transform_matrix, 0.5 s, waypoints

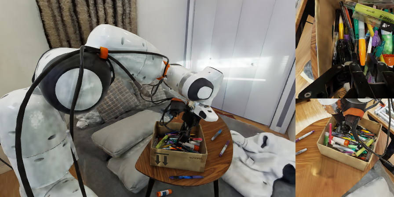R 444 -138 92, -28 24 -93, 91 37 -18, 16. Camera -60 -333 586, 73 52 -45, 57 -82 -3
matrix: -0.300 0.911 -0.282 0.444 0.898 0.370 0.240 -0.138 0.323 -0.182 -0.929 0.092; gripper: 0.016

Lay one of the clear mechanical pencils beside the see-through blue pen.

matrix: -0.300 0.916 -0.267 0.434 0.896 0.367 0.251 -0.126 0.328 -0.164 -0.930 0.092; gripper: 0.017
